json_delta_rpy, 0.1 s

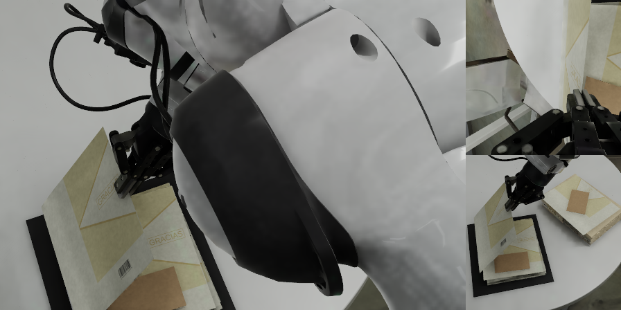R 517 264 191, -20 59 -78, 14 -77 -62, 4. Camera 1 217 1032, 54 -9 -84, -17 -98 0

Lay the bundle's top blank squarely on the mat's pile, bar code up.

{"arm": {"position": {"x": -0.1, "y": -0.5, "z": -0.7}, "rotation": {"roll": -0.2, "pitch": 0.0, "yaw": -0.3}, "grip": 0.00}}
